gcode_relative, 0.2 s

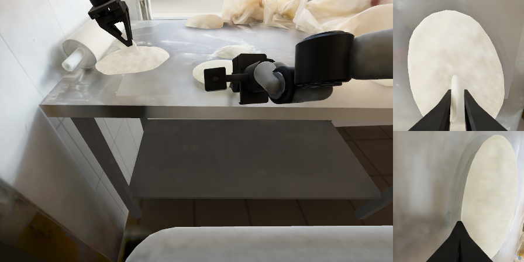R 485 -38 17, 71 29 -64, 65 7 75, 0. L 570 228 96, 5 -30 -95, -99 -15 0, 13. Base. Camera 64 58 289, 70 0 -72, -1 -100 0

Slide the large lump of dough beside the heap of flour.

T2 G91 G1 X1.3 Y5.2 Z-26.3 A0.4 B0.2 C1.5 S0.0
